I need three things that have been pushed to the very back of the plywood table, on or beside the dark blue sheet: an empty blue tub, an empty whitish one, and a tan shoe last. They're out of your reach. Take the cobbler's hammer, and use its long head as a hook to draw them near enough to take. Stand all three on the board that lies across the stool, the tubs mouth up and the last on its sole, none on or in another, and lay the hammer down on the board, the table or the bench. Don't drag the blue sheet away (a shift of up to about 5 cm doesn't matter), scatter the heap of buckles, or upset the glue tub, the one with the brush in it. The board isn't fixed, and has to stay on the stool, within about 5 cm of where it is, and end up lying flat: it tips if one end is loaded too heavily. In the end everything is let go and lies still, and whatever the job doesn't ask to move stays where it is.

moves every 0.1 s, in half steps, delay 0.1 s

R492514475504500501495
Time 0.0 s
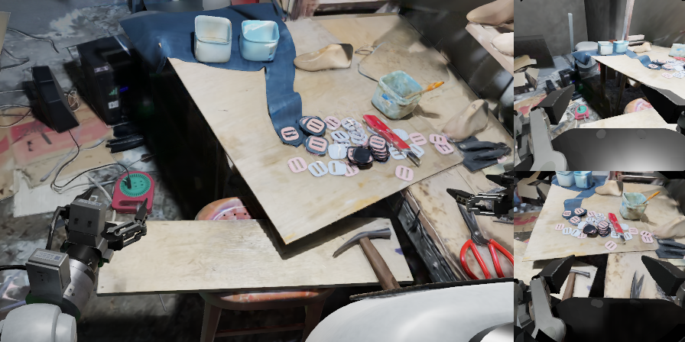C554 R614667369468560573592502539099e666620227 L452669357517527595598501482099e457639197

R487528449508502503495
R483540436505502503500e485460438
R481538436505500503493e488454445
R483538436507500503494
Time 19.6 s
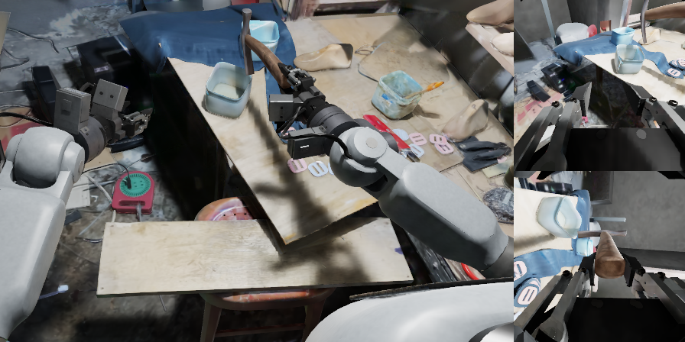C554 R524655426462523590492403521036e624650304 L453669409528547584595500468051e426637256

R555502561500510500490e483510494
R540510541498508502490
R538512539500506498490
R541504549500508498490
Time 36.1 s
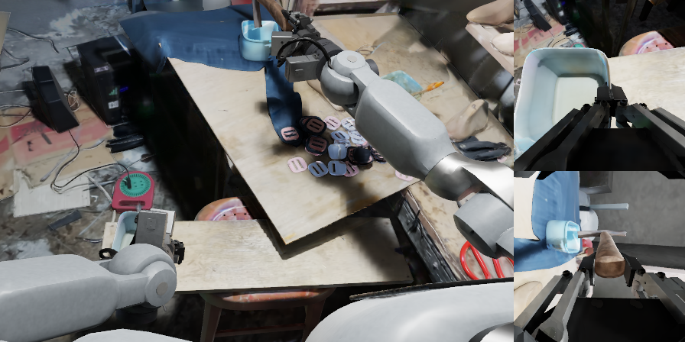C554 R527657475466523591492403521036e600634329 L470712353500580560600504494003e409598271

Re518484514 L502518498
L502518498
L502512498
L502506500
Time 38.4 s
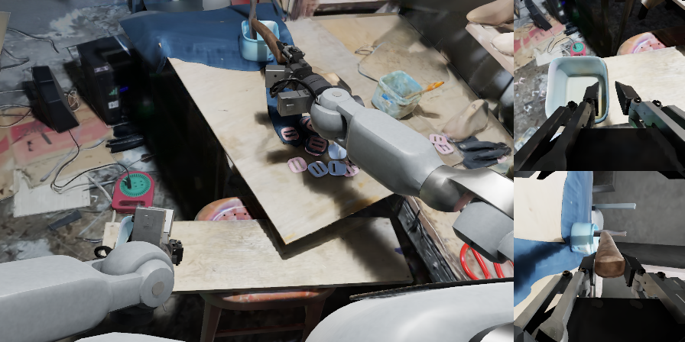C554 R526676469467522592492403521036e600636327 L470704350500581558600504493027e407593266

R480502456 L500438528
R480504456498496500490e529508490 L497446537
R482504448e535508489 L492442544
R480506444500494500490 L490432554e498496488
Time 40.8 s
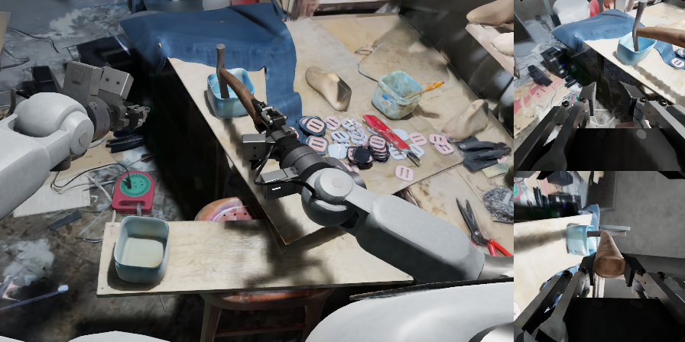C554 R510669414458523588491403521036e620653301 L453669407522563575596500471037e408592272

R499458510e479514483 L497488507
R502472502 L497490507
R502476500 L499494504
R500476502 L498496502
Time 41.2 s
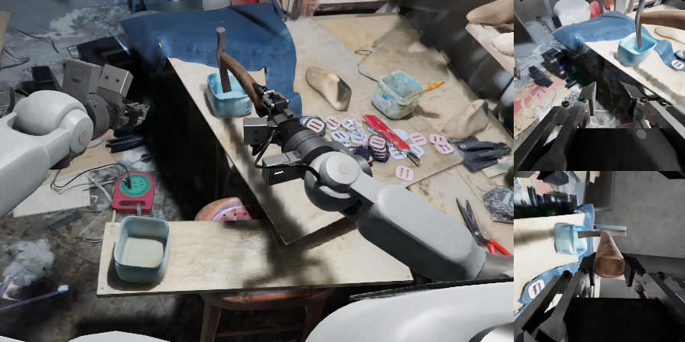C554 R510661415458523588491403521036e617654300 L453668408522562575596500472037e408592272

R501478504e484512484
R503482504e481514479
R502490500
R502490500
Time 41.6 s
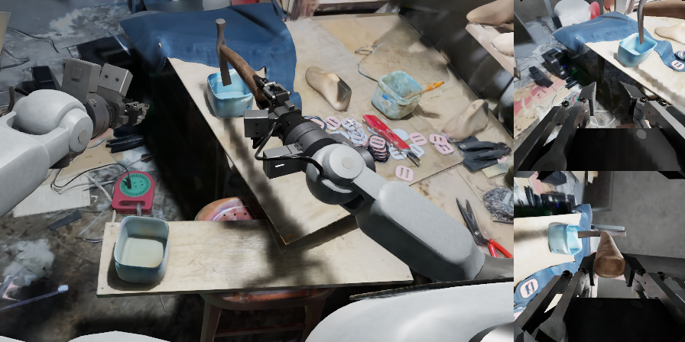C554 R510656416458522588491402520036e615655299 L453668408522562575596500472037e408592272

R500488500
R500488500e486508488
R502494500e488508486
hold
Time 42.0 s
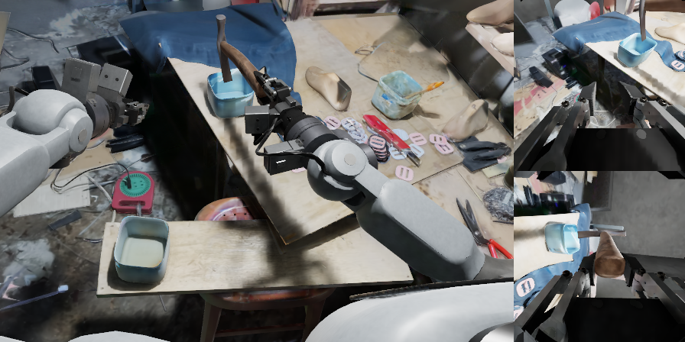C554 R510654416458522588491402520036e615655299 L453667408522562575596500472037e408592272

R500506498
R500506500
R500506500
R500504500
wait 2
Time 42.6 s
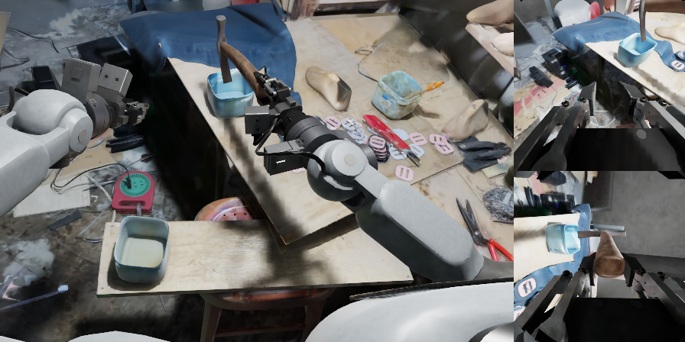C554 R510654416458522588491403520036e615656297 L453667408522562575596500472037e408592272

hold
R519508475496498503490
R536514452495496507490
R540514444495496507490
R538508444497496507490
R538504442497496508490e536512426
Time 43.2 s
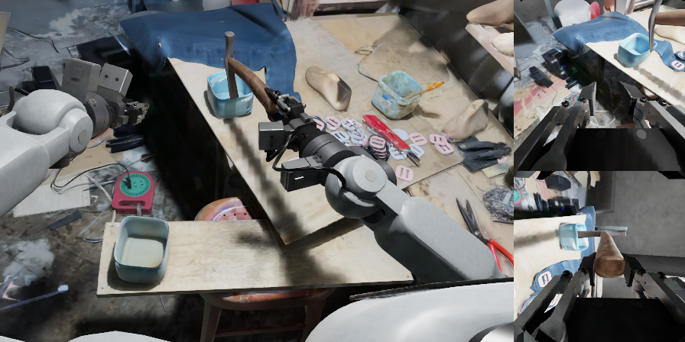C554 R517658407456524586494403524036e622657290 L453667408522562575596500472037e408592272

R538506444497496508490e531510423
R540508444495496509490
R545508445495496509490
R541508446497496508490
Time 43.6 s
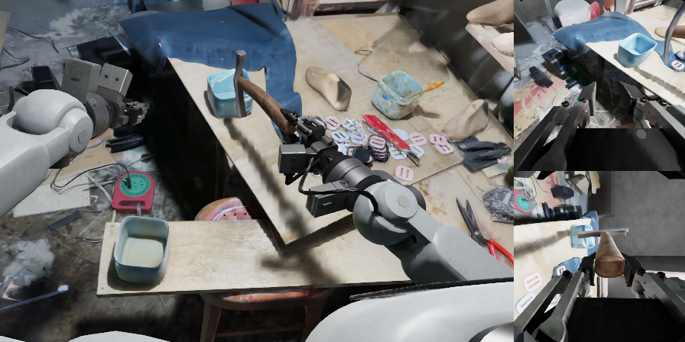C554 R525660396452525584498404527036e630658276 L453667408522562575596500472037e408592272

R537514446495498509490e534492430
R537520446492500511490e530490427
R534522453492500511490
R534528457492502513490
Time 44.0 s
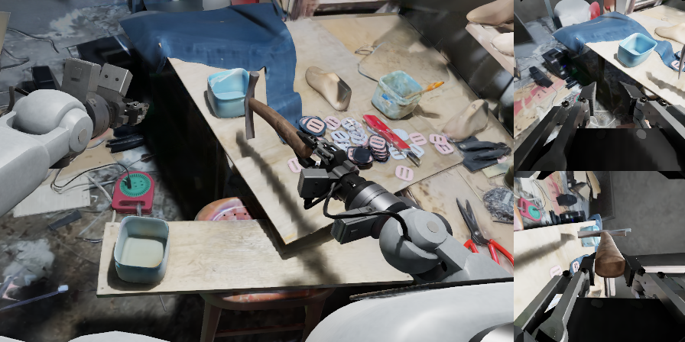C554 R532664385449525582505405532036e637656263 L453667408522562575596500472037e408592272

R532538457488504518490
R527540462488504514490
R524544468486506518490
R524548468484508527490
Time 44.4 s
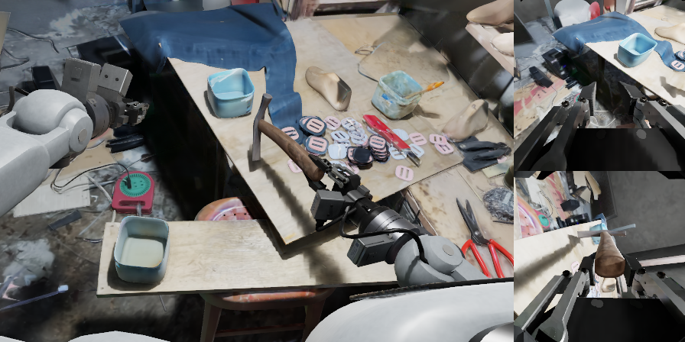C554 R538672377448526582516409539036e641653251 L453667408522562575596500472037e408592272

R519552475480510527490
R510544488480510529490
R504530497482510531490
R504532499480510531490
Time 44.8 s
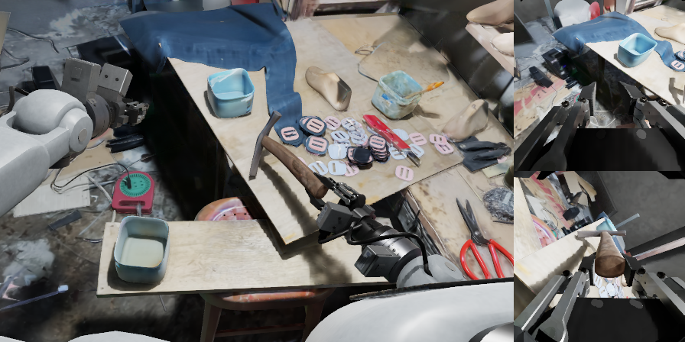C554 R541680373448526582537421549036e638653243 L453667408522562575596500472037e408592272

R502530498480510531490
R502526500482510531490
R500528498485510533490
R502530498485510533490
